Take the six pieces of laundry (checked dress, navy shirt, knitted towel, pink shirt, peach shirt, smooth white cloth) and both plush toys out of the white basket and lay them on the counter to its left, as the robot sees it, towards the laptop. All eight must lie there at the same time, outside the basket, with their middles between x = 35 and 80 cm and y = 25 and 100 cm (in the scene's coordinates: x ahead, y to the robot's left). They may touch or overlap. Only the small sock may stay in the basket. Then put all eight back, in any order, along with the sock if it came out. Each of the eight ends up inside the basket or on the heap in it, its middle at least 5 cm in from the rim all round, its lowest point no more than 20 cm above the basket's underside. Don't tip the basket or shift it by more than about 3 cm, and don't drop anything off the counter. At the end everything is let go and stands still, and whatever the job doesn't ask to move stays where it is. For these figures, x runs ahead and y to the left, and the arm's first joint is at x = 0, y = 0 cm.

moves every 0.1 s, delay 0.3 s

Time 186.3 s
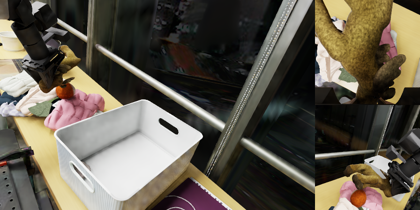C529 R419590406517590541595497468034

R462498525503491502490
R469497518502493503490
R472506517501494503490
R478511516501495503490
R482515515501496502490
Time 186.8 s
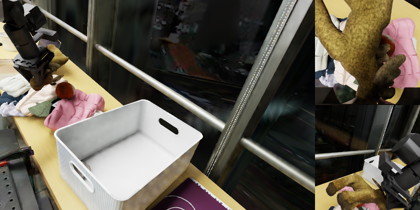C529 R407595415512590543598497479033

R486512515502497502490
R491507517504498502490
R494504517506498502490
R495501518507499502490
R496499517507499501490
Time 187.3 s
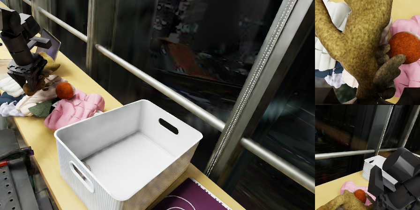C529 R401604417509592538599498484033

R495502514505499502490
R495505511504499502490
R494507510503499502490
R494506509503499502490
R494505509503499502490
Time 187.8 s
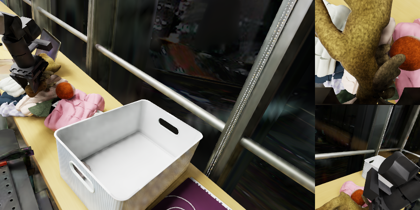C529 R401607420509591540599498484033

R494504508503499502490
R494504508503499502490
R494503507502499502490
R493502507502499502490
R493502507502499502490
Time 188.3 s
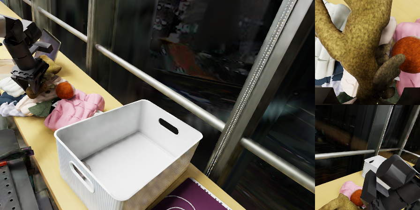C529 R401608421509591541599498484033

R493501506502499502490
R493500506502499502490
R494500505502499502490
R495499504
R496499503
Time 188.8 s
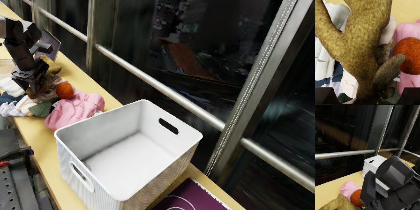C529 R401609421509591541599498484033

R497499502
R498498501
hold
hold
hold
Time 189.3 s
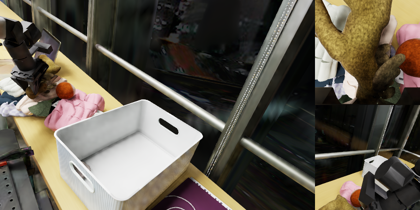C529 R400609422507590543599500484033

R502498499
R503499499
R503499499
R503498499
R503499499
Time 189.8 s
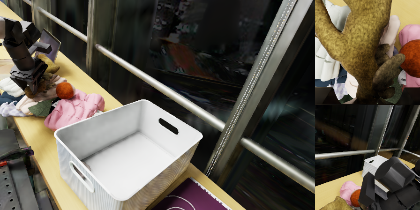C529 R399609423506590543599501485033

R503499499500500499525
R503499499500500499525
R503499499500500499524
R503499498
R502500497
R502499497
R501499497
R500489492
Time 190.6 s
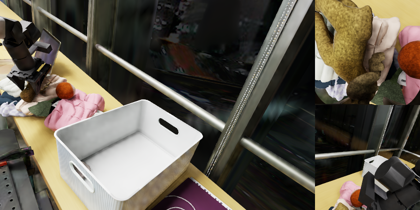C529 R399609423506590544599501485058

R499480488
R499463483501500500500
R498444480503500499500
R499424476505501499500
R500413475507501498500
R502419465505502499510
R505427458502502499510
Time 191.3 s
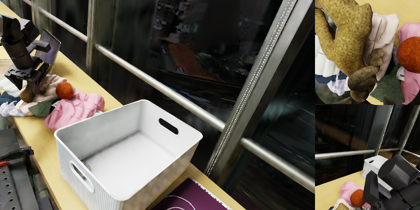C529 R398602420506589544599501485058

R506442456500503500511
R508457456497503500500
R507475465495503501500
R504489473494502501500
R502495480494501501500
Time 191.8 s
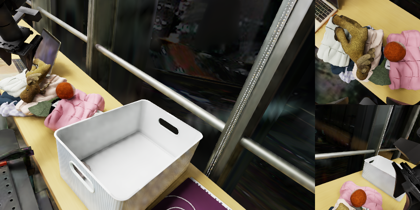C529 R399577411508585552599501484073

R501495484496501501500
R502494486497501500500
R502493487
R502493488
R502492491
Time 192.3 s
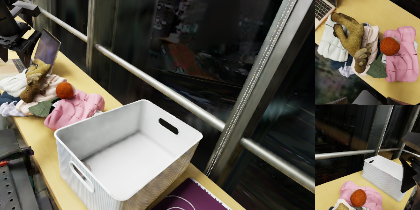C529 R399576408508587549599501483073

R502492494
R501494497
R500497500
hold
R500504501
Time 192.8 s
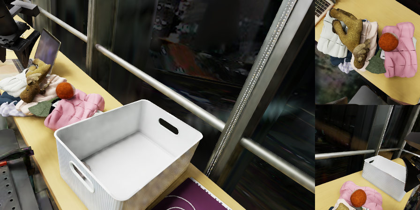C529 R400574404508588548598501482073

R500504501
R500504501
R500503502
R500502502
R500502502
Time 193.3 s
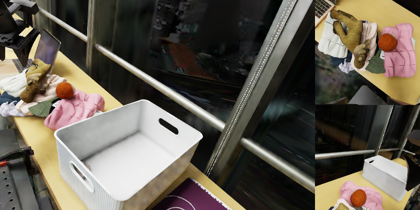C529 R400574404508588548598501482073

R500502502
R500502502
R497515509501501501500
R494528516503502502500
R494530518504502502500
R493528525508503502494
R492523534512503502494
R489526539514504503500
R491517534512503502500
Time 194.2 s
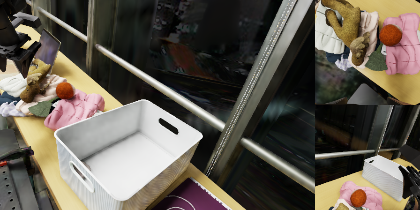C529 R400585404508590543598501481070

R492522534511503503500
R492529535511503503500
R492542534509504504500
R492551532506503504500
R493553532505502503500
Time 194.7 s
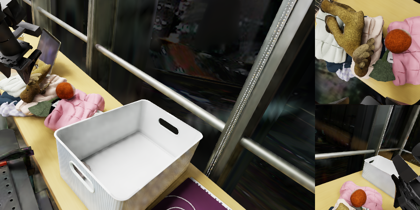C529 R398592411508585551598504478068

R495548529505501503500
R496543527505501502500
R496537524505501502500
R496534522504501502500
R495527517503501502500
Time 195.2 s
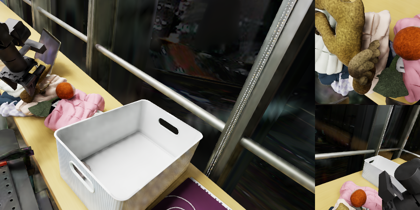C529 R397609418508585552597506476068

R495520514503501502500
R494514511503500502460
R494510511503500502460
R495511509502500502460
R495512508502501502465
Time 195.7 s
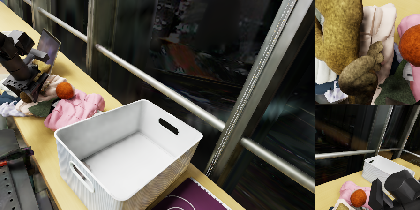C529 R397616421508584554597506476053

R496511508502501502466
R496510507501500502466
R497508505501500501466
R498499500
R498489495
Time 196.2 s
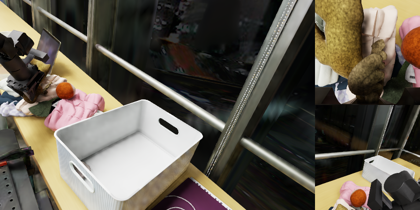C529 R396617422508583555597507476034

R498477489
R497464483
R496453477
R496442473
R497438474
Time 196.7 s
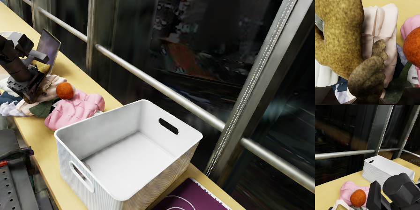C529 R396618422508583555597508475034

R497437477
R498447481
R498458483
R498466484
R498467485
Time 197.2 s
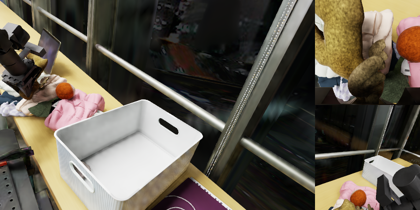C529 R395608418508583555597508475034

R499467487
R499467488
R499467490
R499471493
R500478496
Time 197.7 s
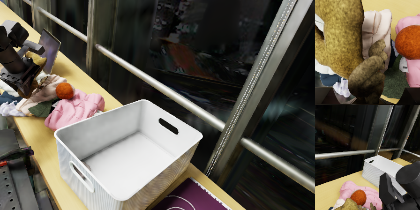C529 R395607416507584553597507475034

R500489499
hold
R501502501
R501502502
R501501503
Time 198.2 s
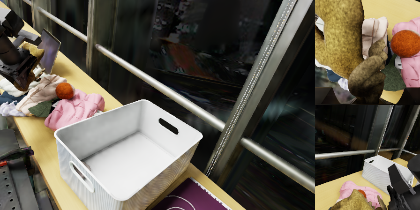C529 R395599414508583555597508475034

R500501503
R500501503
R501501503
R501501503
R501501502
R500503502
R500504501
R500504501
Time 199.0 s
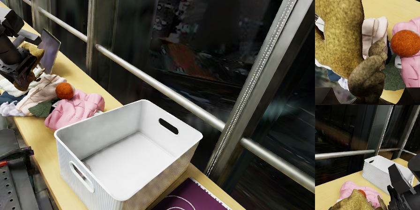C529 R395599414508583555597508475034

R512497495499502500490
R525491488497505500490
R523491488497504500490
R532487483497506500490
R535485478496506500490
R537481474495507500490
R529480478496505500490
R529477478497505500490
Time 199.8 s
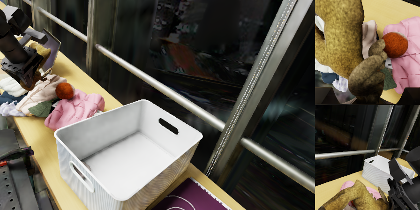C529 R403597412511584553595507470034

R529477476496505500490
R533476473496506500490
R528479476496506500490
R529483473496506500490
R529485471496506500490
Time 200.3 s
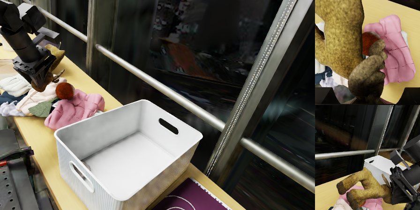C529 R416590406516585549592505462034

R533485468495507500490
R528485473496506500490
R530484473498507500490
R530489471498507500490
R532491467497507500490
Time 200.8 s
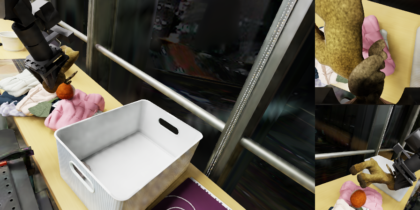C529 R430585399521587545588503453034

R527490471497506500490
R527489471499506500490
R528489472500507499490
R531490469500508499490
R525490472500506499490
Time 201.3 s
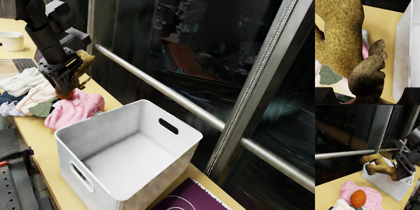C529 R442583391525587541583502445034

R526491471501507498490
R526491470501507498490
R530491468501508498490
R525492472502506498490
R527492472502507497490
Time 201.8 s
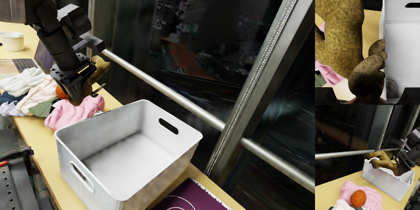C529 R454583382530587538577501437034

R527493473502507497490
R531492472503507496490
R527492477503506496490
R530493476503507496490
R532494477503507496490
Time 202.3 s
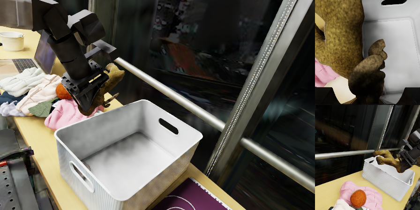C529 R466583371535587534570500429034

R536495475503508496490
R532495481503506495490
R534502482502506496490
R535511482501506498490
R539517480500507499490
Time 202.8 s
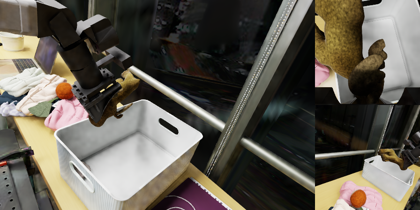C529 R477582360541586531562499421034

R533518482500506500490
R528527484498506502490
R524534487498505503490
R524540489497504504490
R519535490497504504490
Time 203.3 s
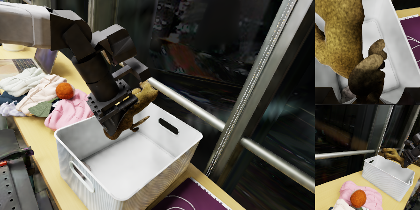C529 R488585352543586527555498416034

R516537491497503504490
R512539493497502505490
R510544494496502506490
R510540495497502505490
R508543494497501504490
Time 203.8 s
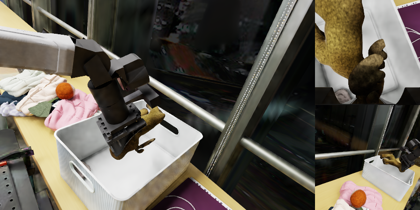C529 R493598350538590522552499414034

R508542494498502503490
R508542495
R506544494498501503490
R502545493498501504490
R502542494498501503490
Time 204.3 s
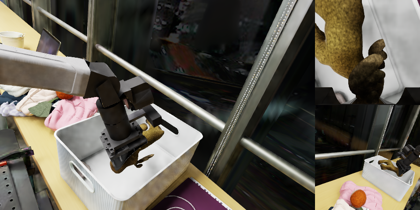C529 R495610350534592519551499414034

R502535494
R502530494
R502528494
R501529494
R501529493
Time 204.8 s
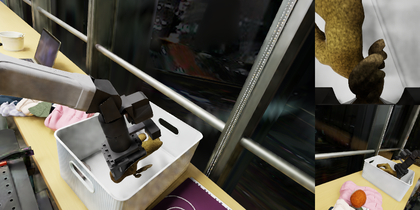C529 R495619350532593518551499414034

R500530493
R499530492
R498527492498501502490
R498524492498501502490
R499521492
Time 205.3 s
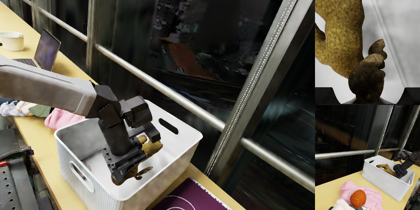C529 R496622350533593518551499414034

R499520492498501502490
R498519492498501502490
R497518492498501503490
R498513494
R500505497
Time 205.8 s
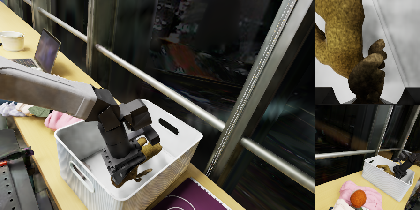C529 R496625350533593518551499414034

hold
R501496501
R501496501
R501496501
R501496501
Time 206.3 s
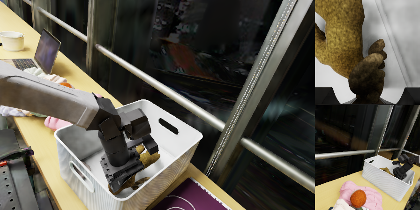C529 R495629348530594516551499414034

R501496501
R500496501
R501496501
R501496501
R501496501
R501496501501500499524
R501496501500500499524
R501496501500500499523
R500497501
R500497501
R500497501
R500497501
R500497501
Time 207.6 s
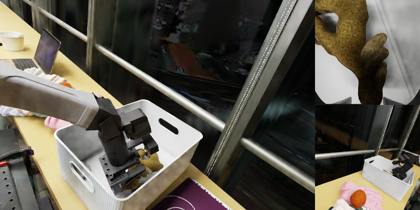C529 R495629348530594517551499414058

R496486499
R492475498
R486457500501499498500
R480443502502498498500
R474434505502497498500
R468434509501496499500
R462440512500495501500
R458445512499495503500
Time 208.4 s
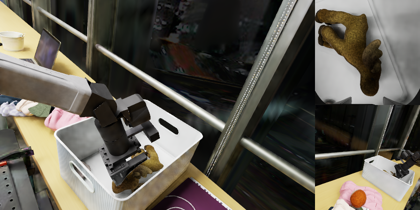C529 R495613349538590521551498414058

R453451516499493503500
R449452520500492502500
R447463521500491502500
R448475522500490503500
R451488519499491504500
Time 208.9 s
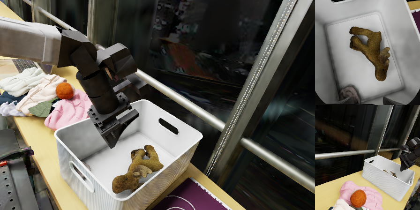C529 R483590357540587528560498420058

R463503507497495506500
R463509506496495507506
R461508510496494506506
R455503515498492504500
R463499511499494503500
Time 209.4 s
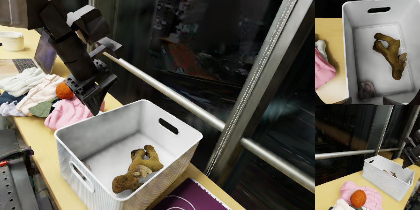C529 R469580368539585536570498429059

R463497514499494502500
R466496516500494502500
R462498518500493502500
R470501512500495503500
R467501514500494502500
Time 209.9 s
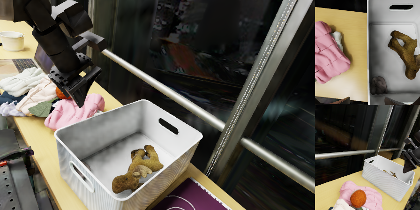C529 R456579375534585540578498437064

R467499516500494502500
R463498519501493502500
R471498515501495502500
R469496516501495501506
R468495518501495501506
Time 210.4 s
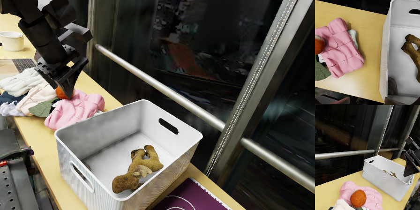C529 R444578383529585544585498447064

R464494521502493501500
R472494516502495501500
R473492517502496501500
R477491516503497501500
R478490517503497501500
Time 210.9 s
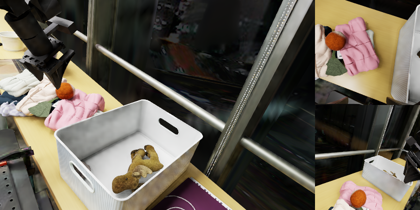C529 R431578391523585547591498458070

R480493515502497501500
R482495514501497501500
R485499511
R488502508499499502500
R489505506498500503500
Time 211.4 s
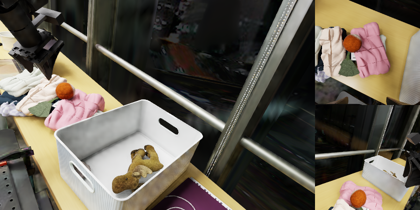C529 R423574396521583552594499465070

R490507506498500503500
R490507506498500503500
R489508506497499503500
R490509507497499503500
R492509505497500503500
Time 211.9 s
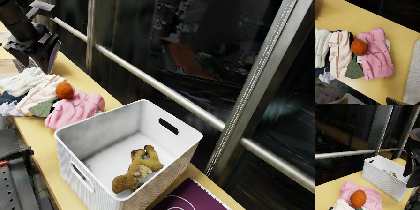C529 R420572399520581555595499468070

R494513503496501503500
R496515501495501503500
R497515501495502503500
R496515501495502503500
R496516501495501503500
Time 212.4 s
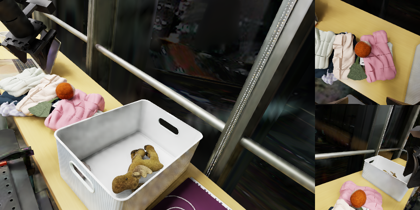C529 R418570400519580557595499469070

R496515500495501503500
R497512498496501503500
R498506497497501502500
R499500497
R500498498
hold
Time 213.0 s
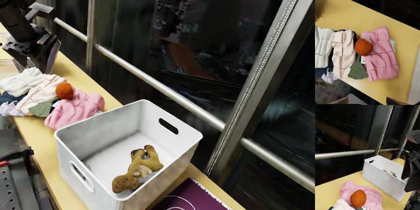C529 R417575401518583553595500468070

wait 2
R503510511501500499500
R505519523502499499500
R506522526503499499500
R508524536506499498500
R509521541509499497500
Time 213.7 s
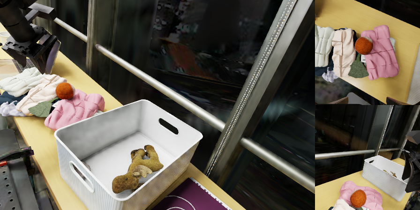C529 R417576401517584552595500468070

R510521547511499496500
R509513540510499496500
R509512542511499496500
R510511544512499496500
R511514549513499496500
